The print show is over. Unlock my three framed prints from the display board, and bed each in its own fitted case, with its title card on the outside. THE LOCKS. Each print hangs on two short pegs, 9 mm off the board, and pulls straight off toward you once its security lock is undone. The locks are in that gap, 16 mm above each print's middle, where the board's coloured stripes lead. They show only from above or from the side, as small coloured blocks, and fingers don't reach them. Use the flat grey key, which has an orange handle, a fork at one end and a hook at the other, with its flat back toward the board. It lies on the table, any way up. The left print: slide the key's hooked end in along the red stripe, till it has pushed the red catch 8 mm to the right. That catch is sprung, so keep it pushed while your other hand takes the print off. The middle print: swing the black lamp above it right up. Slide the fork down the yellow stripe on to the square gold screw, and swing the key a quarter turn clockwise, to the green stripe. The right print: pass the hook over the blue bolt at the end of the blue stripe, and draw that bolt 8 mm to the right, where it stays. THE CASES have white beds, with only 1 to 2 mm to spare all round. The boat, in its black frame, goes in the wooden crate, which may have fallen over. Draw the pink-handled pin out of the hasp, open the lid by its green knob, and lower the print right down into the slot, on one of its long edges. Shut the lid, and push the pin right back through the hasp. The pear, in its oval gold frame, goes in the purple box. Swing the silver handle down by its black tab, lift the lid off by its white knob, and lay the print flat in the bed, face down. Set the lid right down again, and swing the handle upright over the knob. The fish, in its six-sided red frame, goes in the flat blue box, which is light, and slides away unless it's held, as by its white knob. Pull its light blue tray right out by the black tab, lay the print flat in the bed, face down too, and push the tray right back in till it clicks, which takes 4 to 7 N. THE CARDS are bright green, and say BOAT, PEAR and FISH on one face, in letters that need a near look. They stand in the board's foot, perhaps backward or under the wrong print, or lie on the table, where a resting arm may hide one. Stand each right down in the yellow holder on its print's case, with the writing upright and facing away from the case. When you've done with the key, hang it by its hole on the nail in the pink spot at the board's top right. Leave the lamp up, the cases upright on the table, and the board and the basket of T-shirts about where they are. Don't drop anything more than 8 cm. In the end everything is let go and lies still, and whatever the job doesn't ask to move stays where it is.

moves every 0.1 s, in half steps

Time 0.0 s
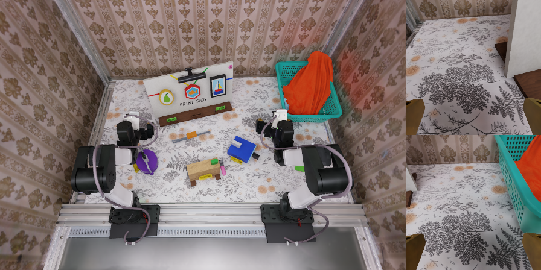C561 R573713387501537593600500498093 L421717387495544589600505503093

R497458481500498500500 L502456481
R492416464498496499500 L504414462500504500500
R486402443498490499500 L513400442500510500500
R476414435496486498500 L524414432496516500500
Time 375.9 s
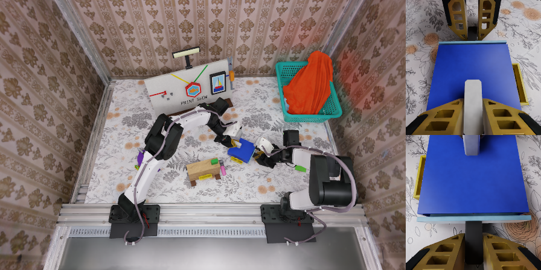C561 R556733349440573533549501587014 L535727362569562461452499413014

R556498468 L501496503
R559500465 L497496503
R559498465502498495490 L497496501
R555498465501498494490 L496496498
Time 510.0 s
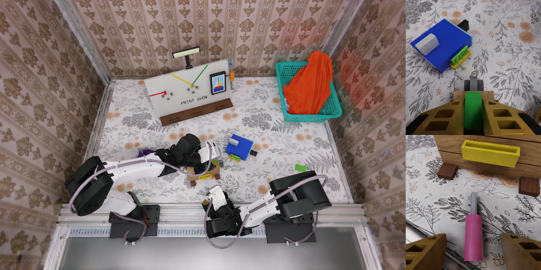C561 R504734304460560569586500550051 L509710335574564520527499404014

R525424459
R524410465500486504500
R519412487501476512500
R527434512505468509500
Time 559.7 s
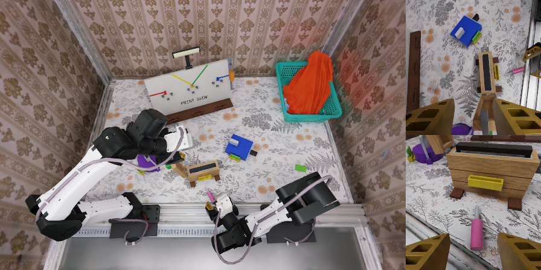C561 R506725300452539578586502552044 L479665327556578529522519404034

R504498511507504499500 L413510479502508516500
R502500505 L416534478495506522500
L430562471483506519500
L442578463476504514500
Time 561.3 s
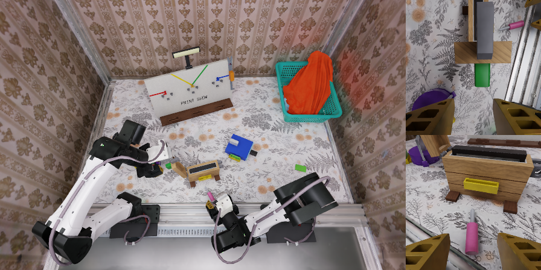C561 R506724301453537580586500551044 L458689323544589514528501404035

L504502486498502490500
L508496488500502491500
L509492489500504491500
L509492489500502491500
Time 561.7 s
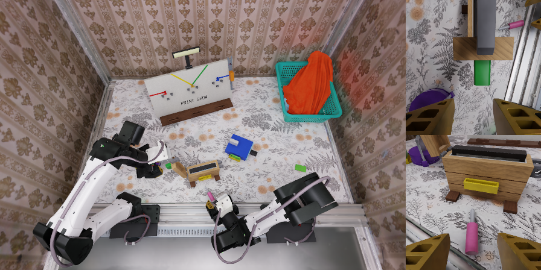C561 R506724301453537580586500551044 L458690322545588513528500404035

L508492488499502493500
L508494488499502493500
L507494490501502494500
L504496491
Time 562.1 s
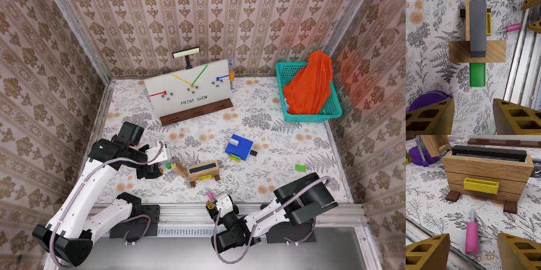C561 R506724301453537580586500551044 L458689322547587513527500404035

L502498495
hold
hold
hold
R497512503
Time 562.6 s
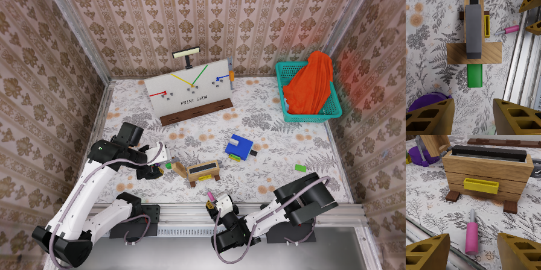C561 R506725301453536580586500551044 L459689321549586513527500404035

R492524508
R492522508
R494524508
R495524507
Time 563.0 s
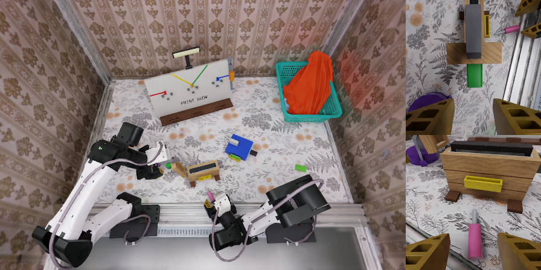C561 R504727303454536581587502549044 L459689321548586513527500404035

R499528506
R500522504
R499518502
R499520502497498497500
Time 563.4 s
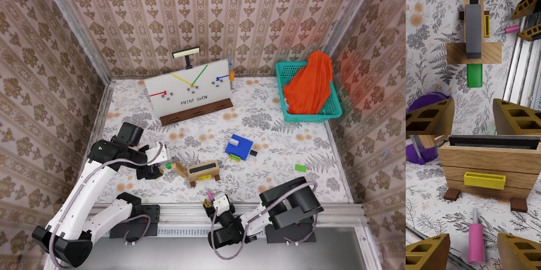C561 R503730304454535581587502549044 L459689321548586513527500404035

R502524505
R502526505498498495500
R498522504
R500516500
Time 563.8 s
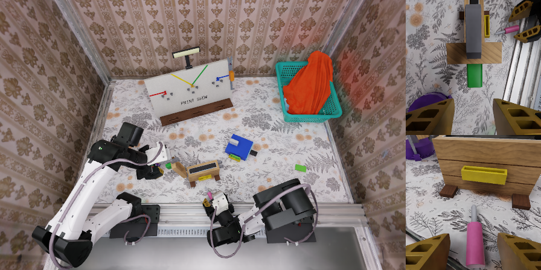C561 R503732305455536582588501548044 L459689321548586513527500404035

R503510499
R503508497
R505508498498496495500
R507508499498496495500
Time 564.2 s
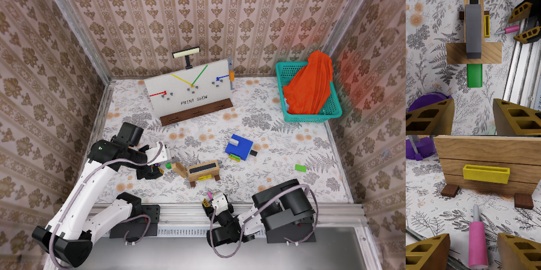C561 R503733305454536581587502549044 L459689321548586513527500404035

R507508499
R504504500
hold
hold
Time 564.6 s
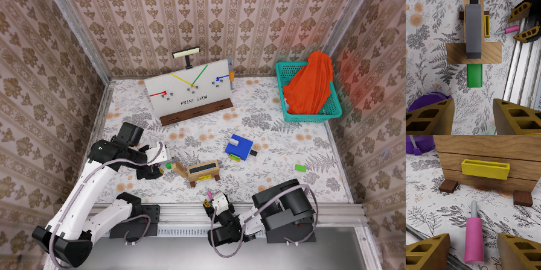C561 R503734305454537580587500550044 L459689321548586513527500404035

hold
hold
R500498500499500502463
R500498500499500502463
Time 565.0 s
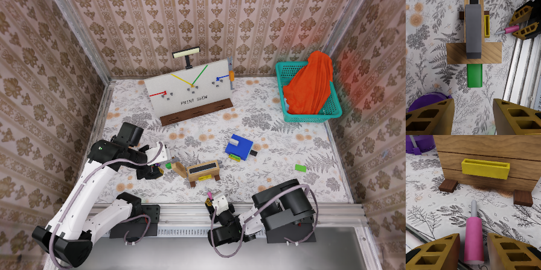C561 R504734305454538580587500550020 L459689321548586513527500404035

R500498500499500502483
R498498499501500503493
R500498500502500501493
R500498500500500500493
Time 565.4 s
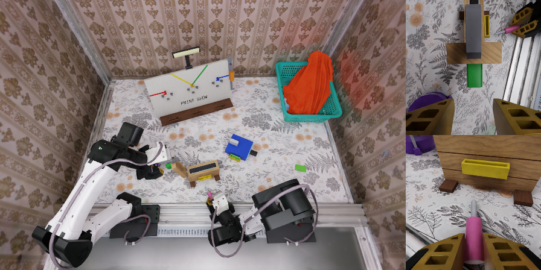C561 R504734305454537580587500550015 L459689321548586513527500404035

hold
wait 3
R500476500 L514510504
R502454501 L528520506
R529444504500512500490 L537524510
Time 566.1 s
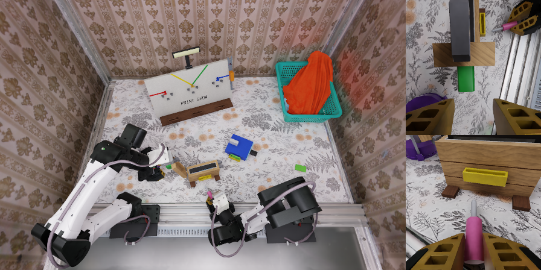C561 R503730305453537580587503550015 L460691319548587510525497403035

R558450508500524496490 L540518522505496498500
R569468511501528492490 L535510531508494497500
R586470514504532491490 L539496535510492493500
R599464520506536492490 L547482536511494490500
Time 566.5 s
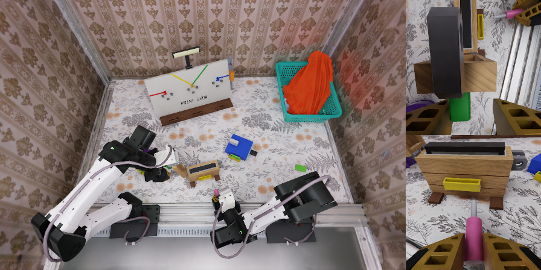C561 R511725305464541583592503538016 L465694320547588508526495403035

R594458520507536494490 L548476534512496488500
R562462532508526497490 L556470536513496486500
R535470544508516497490 L565462540516496483500
R517478536507508499490 L576460545518496479500
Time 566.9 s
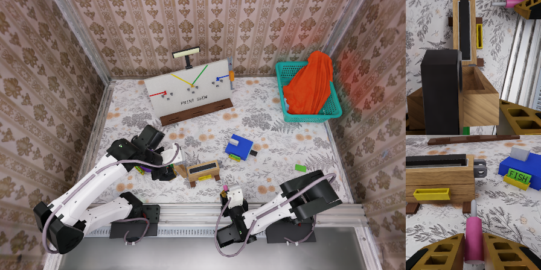C561 R519722309475542587596504526016 L471695321548587507526494404035

R512486523508504497490 L586458549519496476500
R504492506509498495490 L590462549518496473500
R501494503509498495490 L594464550521496472500
R501494503509498495490 L595468551522496470500
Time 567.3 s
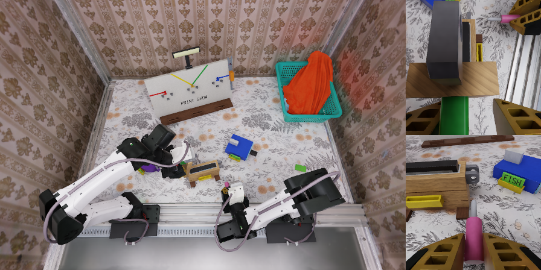C561 R520721311476542588597504524016 L480695324552585508526494404035

R501492503509498495490 L595474553522496470500
R501494503509498495490 L593484552520496470500
R501494503506498496490 L590494549519496471500
R502496501504498495490 L587502545519496471500
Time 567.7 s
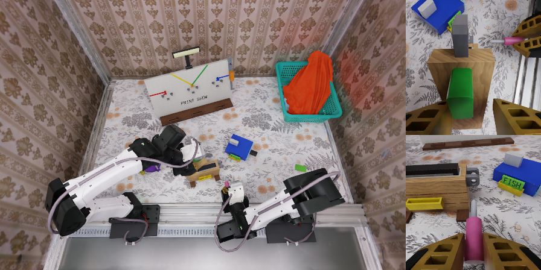C561 R520720312476540589597503525016 L490697327558581511526495404035

L584506544519496471500
L580510542519496471500
L578514541517496471500
L572516541519496471500
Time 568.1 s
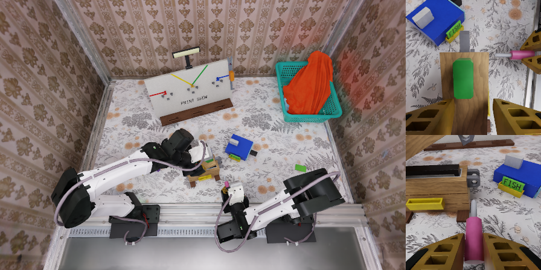C561 R520720312476539589597502525016 L498705329563577513526495404035

L568516539519496471500
L559510535519496471500
L553504532518496473500
L544496528517496477500
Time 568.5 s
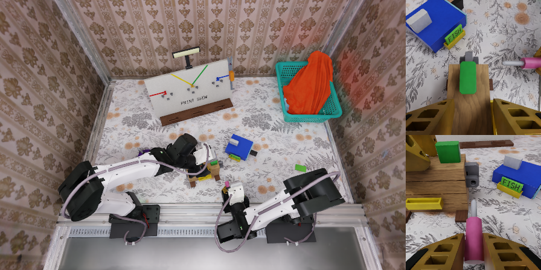C561 R521720312476539589597501525016 L502711331568572515527495404035

L539490526515498480500
L532496521512498483500
L528502517511498485500
L518488514509498489500
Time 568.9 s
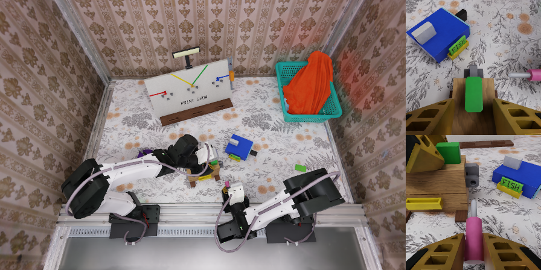C561 R521720312476539589597501525016 L505712333572567518527498404035

L509476510508498492500
L505468509504498495500
L505468509504498495500
L503462508505498493500
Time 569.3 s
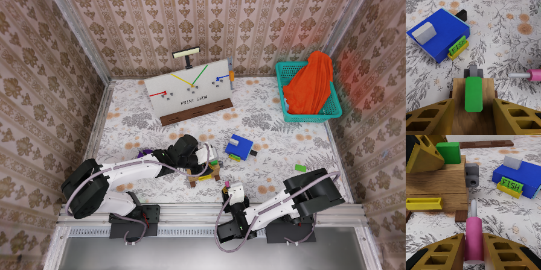C561 R521720312476539589597501525016 L505712333572567518527497404035

L503456508507498494500
L505450509508498492500
L508444512508498492500
L509440515509498491500
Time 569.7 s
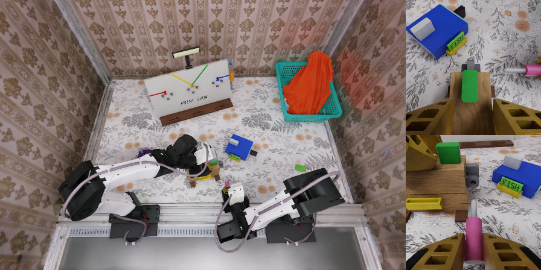C561 R521720312476539589597501525016 L504711332570569517527496404035

L511440516509498489500
L511448514509500489500
L513452515509500489500
L515456515509500489500
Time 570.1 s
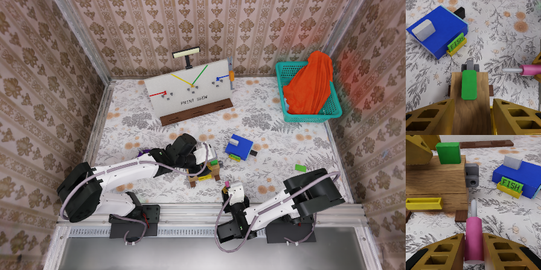C561 R521720312476539589597501525016 L503709332570569517527496404035

L516454518512500488500
L516454518512500488500
L516454518512500488500
L515458515509500489500
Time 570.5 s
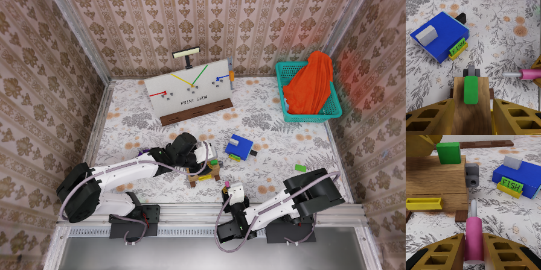C561 R521720312476539589597501525016 L504706333572567518527497404035

L510470511509500491500
L506486507504500495500
L505494504
L505496504
L505496504
L505496504
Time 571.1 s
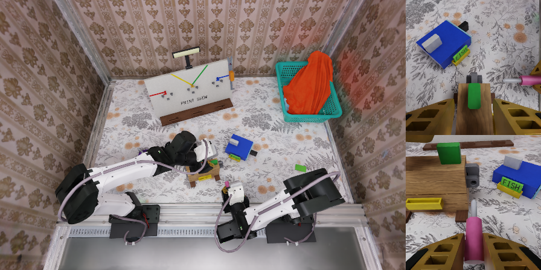C561 R521720312476539589597501525016 L505704333573566520527498404035

L503496503
L503498503
hold
hold
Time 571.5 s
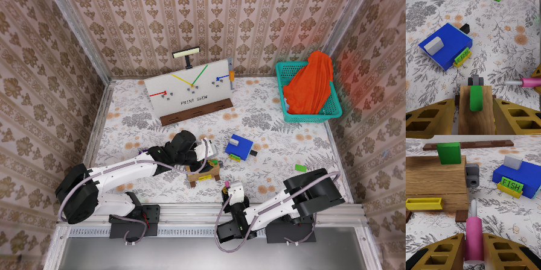C561 R521720312476539589597501525015 L505703334573565520527499404035

hold
hold
L499504497
L499504497
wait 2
R498502510 L504514495
R496502518 L509526495
R496502518 L509526495
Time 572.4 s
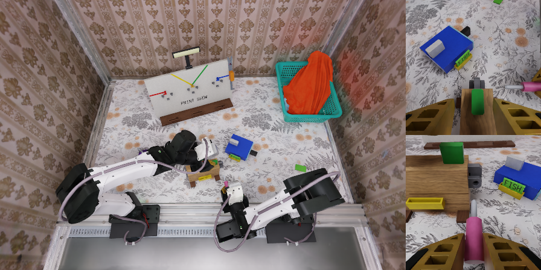C561 R520720312476539589596499526015 L506703335574564521527500404035

R500502520 L505536493
R501500518 L502540490
R500498520499502506490 L500546489
R500498515499502506490 L499542487496500505500
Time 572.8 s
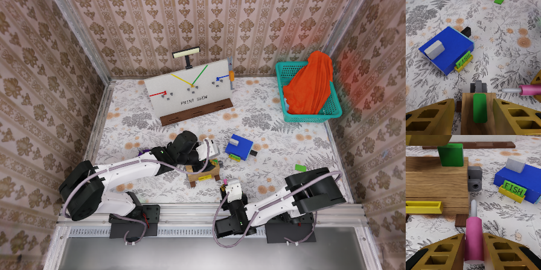C561 R519720314477539589596498526015 L507705335575563521527500404035

R501500513499502506490 L499540488
R502500514499502506490 L501538487
R503500517499502506490 L501542487496500505500
R503498519499502508490 L500544485496500505500
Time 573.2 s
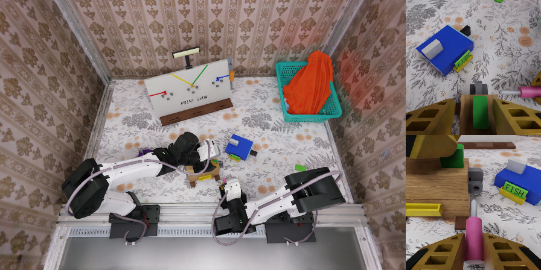C561 R519721316477539589597497526015 L508708336575562521527500404035

R502498514499502508490 L498538486496498505500
R502496510499500508490 L495532487496498505500
R502498505499500508490 L494528489495498507500
R504498506499502508490 L494528489495498507500
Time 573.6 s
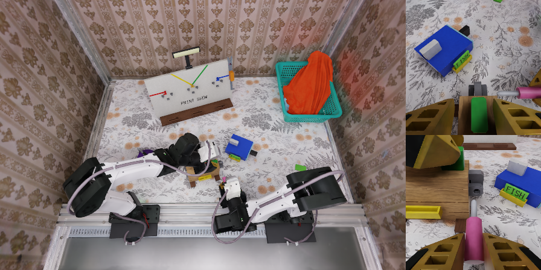C561 R518720316477539589596497527015 L509708335576562521526501403035

R504498506499502508490 L492530488495498507500
R504498506499502508490 L492528488495498507500
R504498506499502508490 L491524490495498507500
R503500503498502505490 L493516495496496505500
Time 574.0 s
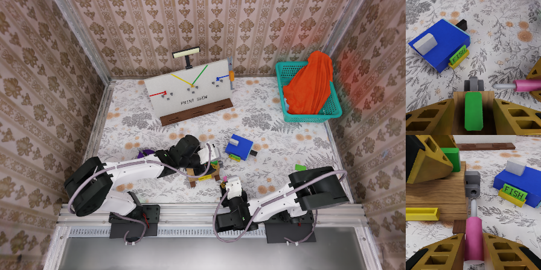C561 R519720317476539589597499526015 L508711334575564520526500403035

R499500502 L496508498
L496506498
L498504499
L498504499
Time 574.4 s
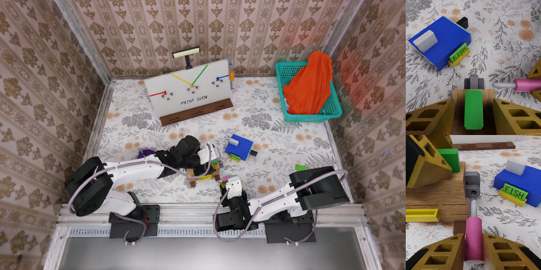C561 R519720317476539589597500526015 L508712334574564521527499404035

hold
hold
hold
L499502497500502500472
L499502497500502500472
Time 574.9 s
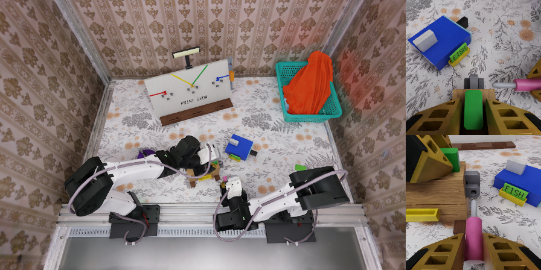C561 R519720317476539589597500526015 L508712334574564520528499404017

L498502499500502500486
L498502499500502500494
L498502499500500500494
L498502499500500500494
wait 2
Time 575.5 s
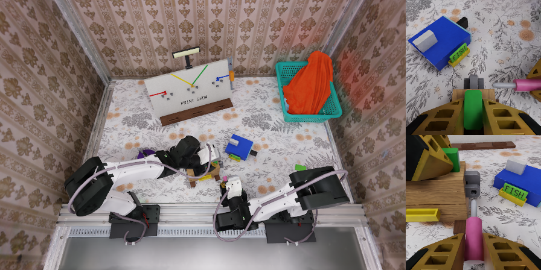C561 R519720317476539589597500526015 L508712334574564521527499404014

hold
hold
R498498505
R495496511502500501490
R495496515
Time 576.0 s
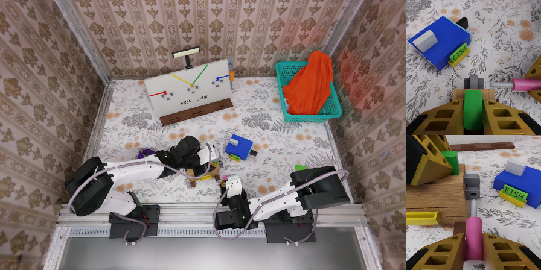C561 R519720318477539589597501525015 L508712334574564521527499404014

R495498515504498500490
R495500515
R494502515
R492500512
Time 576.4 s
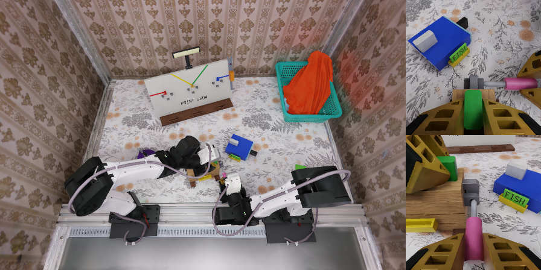C561 R518720321477538589597501525015 L508712334574564521527499404014

R492500512
R494498515
R497498512
R497498507
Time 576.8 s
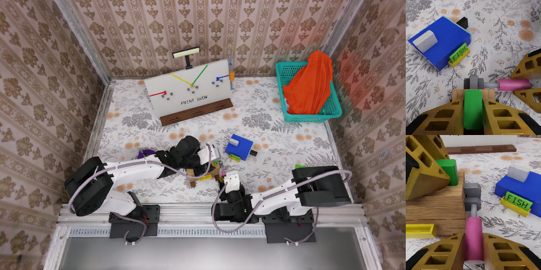C561 R518720323477538589597500525015 L508712334574564521527499404014

hold
hold
hold
hold
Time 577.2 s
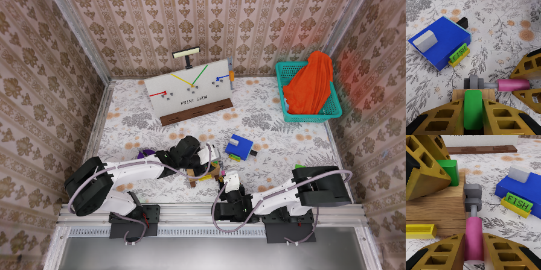C561 R517720323476538589597500526015 L508712334574564521527499404014

R497498507
R496498514
R495500517
R494500519
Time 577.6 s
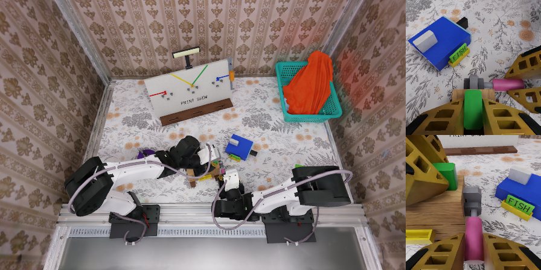C561 R517720325476538589597501526015 L508712334574564521527499404014

R495500515
R494500515
R494500515
R495500515
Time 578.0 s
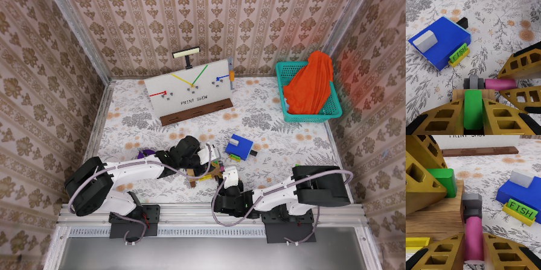C561 R516720327476538589597501526015 L508712334574564521527499404014

R496500509
R498500505
R496500505
R496500505
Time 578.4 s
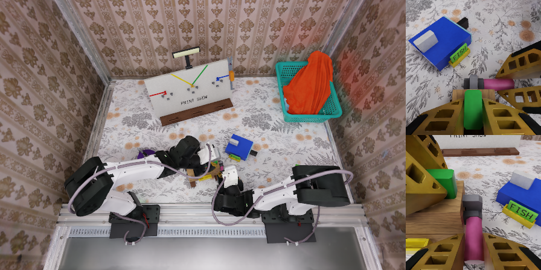C561 R516720328476538589596499527015 L508712334574564521528499404014

R496500505
R496500505
R497500503
hold
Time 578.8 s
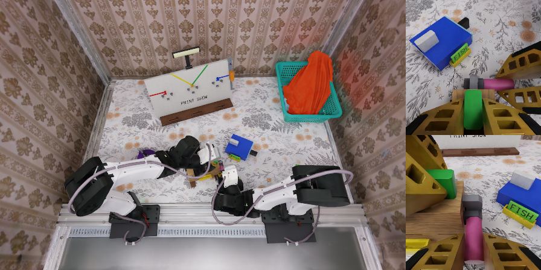C561 R516720328476538589596500527015 L508712334574564521528499404014

L499502497
L500502496
L500502496
L500502496
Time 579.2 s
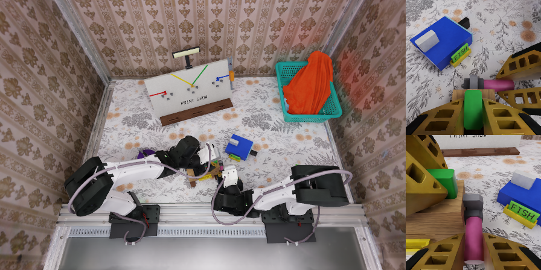C561 R516720328475538589596500527015 L508712335574564521528499404014

L500502496
L500502496
R500498500500500500540 L499500497499502502521
R498498499500500500540 L497500501499502502521
R500498496500500500536 L496500500499502502515
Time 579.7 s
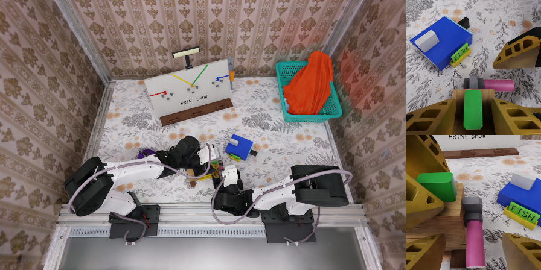C561 R516720329476537589597502526056 L508712334574564521528500404033

R501498494499498497510 L496498500
R506486476499498497505 L484472497
R512472459 L472444494
R515460446 L464422493
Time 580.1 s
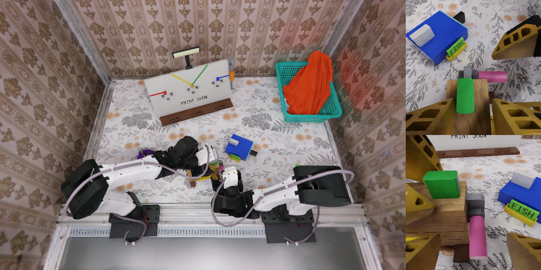C561 R515718325474538589596503527062 L505711332572567518526498404033

R540444463495510491500 L478422506
R571442488488522482500 L498434514506498492500
R587446501487526475500 L506454516506498492500
R600450503483528469500 L510462517508498492500
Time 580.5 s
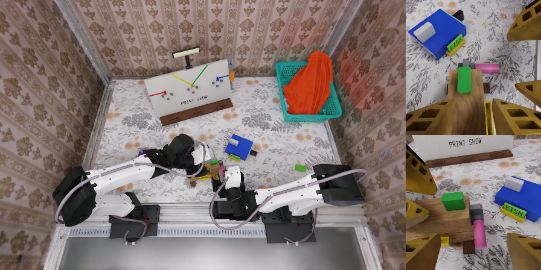C561 R518708322479542589598507520062 L501707330571569517526497403033

R610454503479528462500 L513458521509496491500
R607460501477526463500 L514454524509496489500
R615460498473526466500 L514458522509496489500
R620462496470528469500 L510468517509498491500
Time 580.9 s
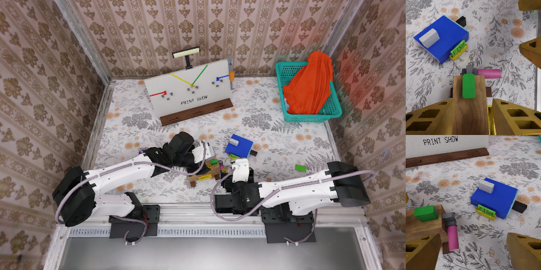C561 R527700324495551586600500506062 L503704332572567518526498404033

R612468495472526470500 L506480511505498493500
R615470492468526473500 L505486509504498495500
R620474490466526474500 L506488507
R612478489469522477500 L505490504
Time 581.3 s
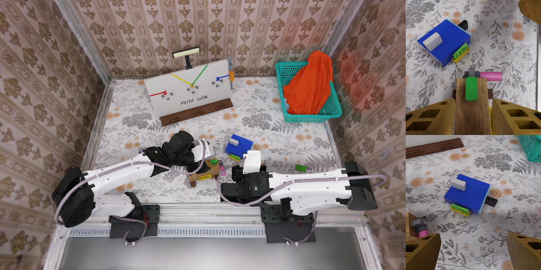C561 R539696326509561579600495492062 L503703333573566519527498404033

R616480486467522481500 L505492504
R618486485465522480500 L503494503
R612488484467520481500 L503496503
R614492480465518485500
